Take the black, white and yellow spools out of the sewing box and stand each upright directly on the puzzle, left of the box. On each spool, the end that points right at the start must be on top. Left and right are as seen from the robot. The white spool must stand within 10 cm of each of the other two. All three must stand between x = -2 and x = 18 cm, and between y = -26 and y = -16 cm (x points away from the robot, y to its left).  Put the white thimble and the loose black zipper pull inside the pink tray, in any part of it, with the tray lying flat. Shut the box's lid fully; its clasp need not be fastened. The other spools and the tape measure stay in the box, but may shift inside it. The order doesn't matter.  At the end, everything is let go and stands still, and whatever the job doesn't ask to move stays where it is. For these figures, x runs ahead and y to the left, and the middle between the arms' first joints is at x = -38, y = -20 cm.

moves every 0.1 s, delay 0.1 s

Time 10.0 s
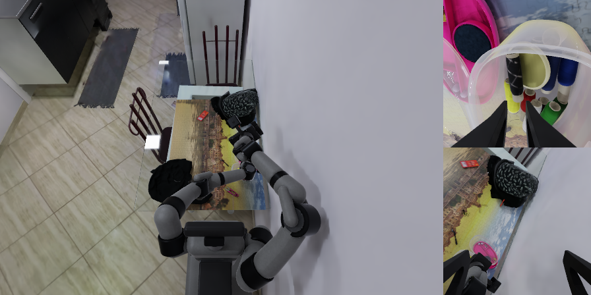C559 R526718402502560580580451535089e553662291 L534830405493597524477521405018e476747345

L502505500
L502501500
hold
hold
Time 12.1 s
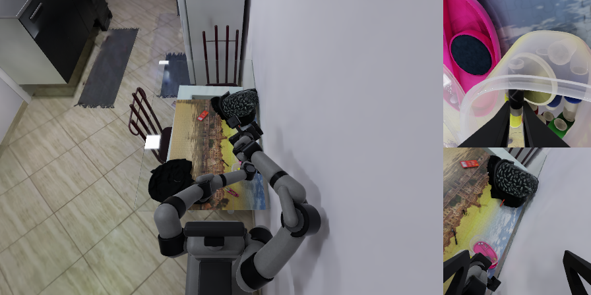C559 R526718402502560580580451535089e553662291 L536833406494597525477523405011e478749344

L498501499500500500495
L499501499499499500495
L499501500499499500495
L500500500500500500508
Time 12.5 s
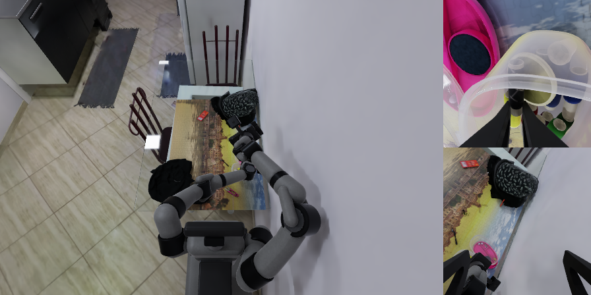C559 R526718402502560580580451535089e553662291 L536833406494597524477522405011e478749344

hold
hold
hold
L499497500
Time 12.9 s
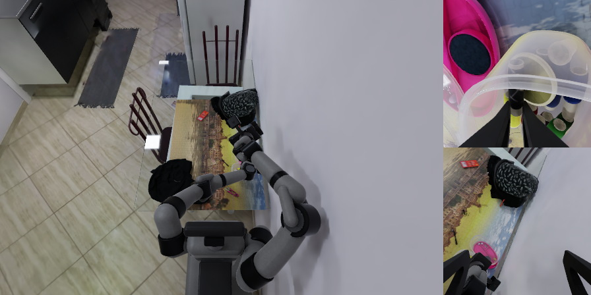C559 R526718402502560580580451535089e553662291 L536833406494597524477522405011e478749344

L498492499
L498486499
L498481500
L498473500
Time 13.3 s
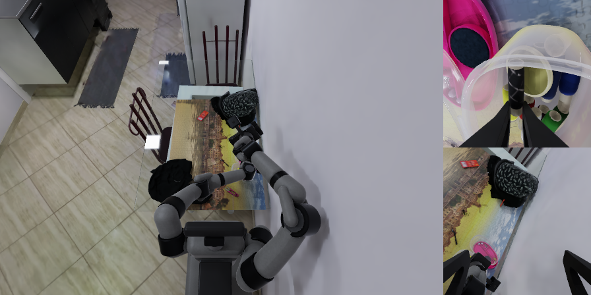C559 R526718402502560580580451535089e553662291 L535829405495597523478522405011e475747346

L497467499
L497467501
L497470501
L498483500
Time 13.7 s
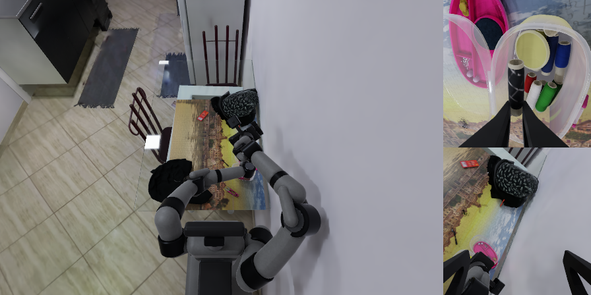C559 R526718402502560580580451535089e553662291 L534817404495597523478522405011e470743348

L499494501
hold
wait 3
L488500496498504500500
L475500494497508500500
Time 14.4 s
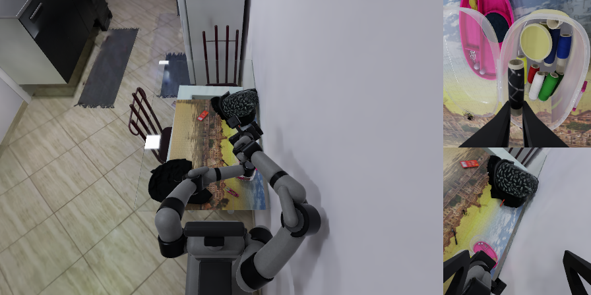C559 R526718402502560580580451535089e553662291 L533815403496597523476521405011e465740349

L455502494495512501500
L444502494494514501500
L439502493494515501500
L439502492494515501500
